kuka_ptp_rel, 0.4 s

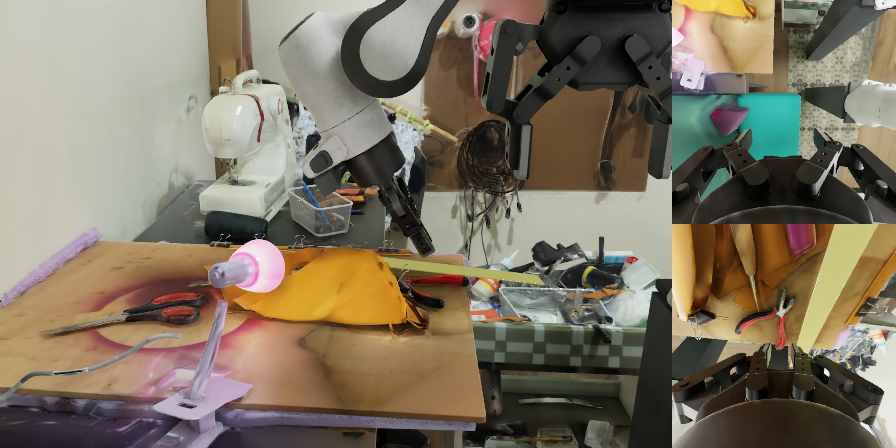R joints 3 18 -3 -125 -1 112 -48, 417 -221 93, -51 -3 -86, 5 -100 0, 30. L joints 1 -40 1 -154 0 113 45, 329 216 301, -1 -1 -100, -100 -2 1, 85. Camera 467 678 409, 7 -95 -31, -100 -8 0

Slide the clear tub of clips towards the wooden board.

R: PTP_REL {A1 -3.20, A2 -2.52, A3 -4.56, A4 -3.17, A5 -11.08, A6 16.78, A7 -10.22}
R: GRIP(29.9)
